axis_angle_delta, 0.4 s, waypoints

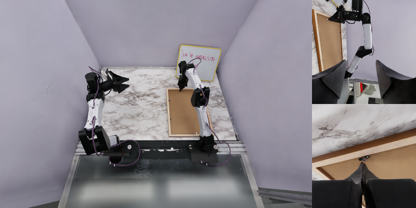R 486 -187 42, 14 -2 -99, -33 -94 -2, 0. L 328 214 326, 61 -78 -12, 2 -13 99, 60. Camera -187 38 959, 49 -1 -87, 0 -100 1

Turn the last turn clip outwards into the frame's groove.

right position: 0.3 -0.2 0.0; rotation: 0.32 0.35 0.88 1.5
left position: 0.0 0.0 0.0; rotation: -0.03 -0.39 0.92 0.5; gripper: 6.0
